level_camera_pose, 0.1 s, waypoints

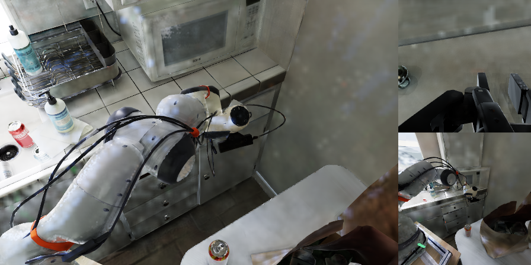R 88 1014 846, -14 83 54, -96 2 -28, 27. Camera 880, 0 78 63, 100 0 0
R522753462486583554404502472027

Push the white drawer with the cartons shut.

R526744444487589544404500472067
